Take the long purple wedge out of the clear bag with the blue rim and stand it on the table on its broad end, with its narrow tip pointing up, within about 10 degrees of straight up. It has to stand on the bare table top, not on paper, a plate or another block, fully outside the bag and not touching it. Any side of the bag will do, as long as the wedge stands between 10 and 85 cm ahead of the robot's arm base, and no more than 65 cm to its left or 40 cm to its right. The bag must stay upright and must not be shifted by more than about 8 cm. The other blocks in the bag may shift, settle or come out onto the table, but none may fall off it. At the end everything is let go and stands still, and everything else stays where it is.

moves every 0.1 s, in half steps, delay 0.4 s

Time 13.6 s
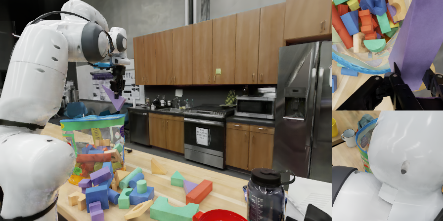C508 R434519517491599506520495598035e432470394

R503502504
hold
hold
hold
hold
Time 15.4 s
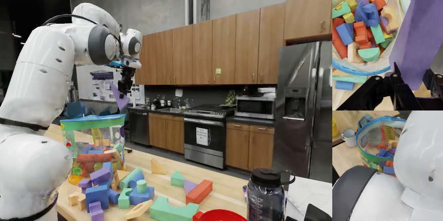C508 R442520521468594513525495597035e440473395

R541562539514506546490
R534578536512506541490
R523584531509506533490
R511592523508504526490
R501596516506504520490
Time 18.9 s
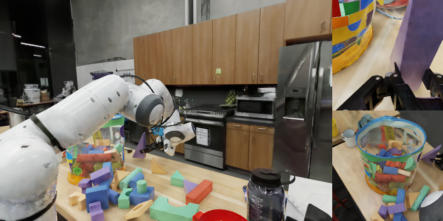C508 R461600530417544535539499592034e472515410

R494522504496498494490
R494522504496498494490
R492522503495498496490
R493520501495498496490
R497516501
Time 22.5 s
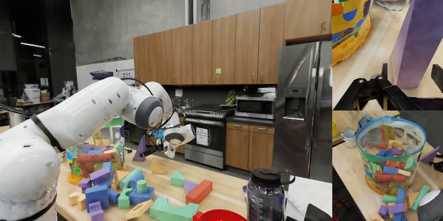C508 R464601530419547535539499592066e472515409

R533420478
R516454485
R502480490
R499496493
R496500494
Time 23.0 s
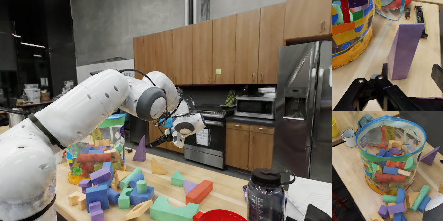C508 R475584526419546536540498592066e474509405

R498500495
R498500495
hold
hold
hold
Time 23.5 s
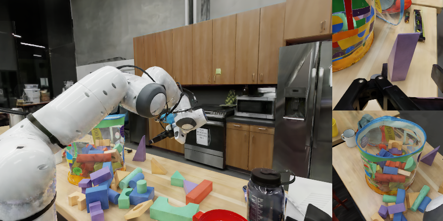C508 R475582525419546536540499592066e474507404

R502498505
R501496507
R502498505
R500498504
hold
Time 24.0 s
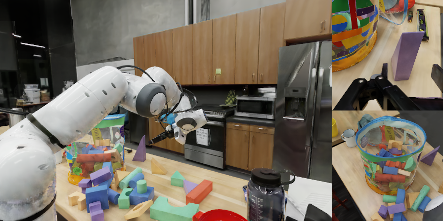C508 R475583524418547534538500592066e474507404

hold
hold
hold
hold
hold
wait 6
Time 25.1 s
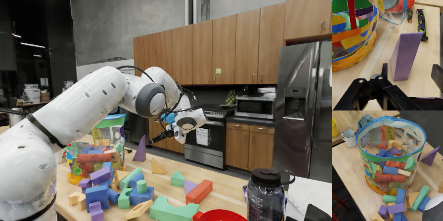C508 R475582524418547534538500592066e473508405

hold
hold
hold
hold
hold
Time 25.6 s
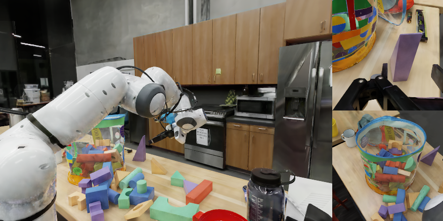C508 R475582525418547534538500592066e473508405

done
